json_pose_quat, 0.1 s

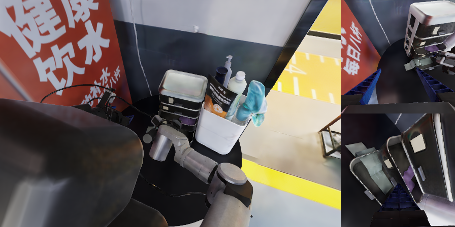R 527 -2 119, 72 15 -68, 68 -37 64, 0. L 439 228 239, 81 -10 -58, -13 -99 0, 103. Camera 55 -162 895, 56 22 -80, 37 -93 0
{"right": {"position": [0.527, -0.002, 0.119], "rotation": [0.165, 0.743, 0.537, 0.364], "gripper": 0.000}, "left": {"position": [0.439, 0.228, 0.239], "rotation": [0.029, 0.887, -0.058, 0.456], "gripper": 0.103}}

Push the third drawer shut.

{"right": {"position": [0.560, 0.000, 0.121], "rotation": [0.167, 0.743, 0.535, 0.365]}}
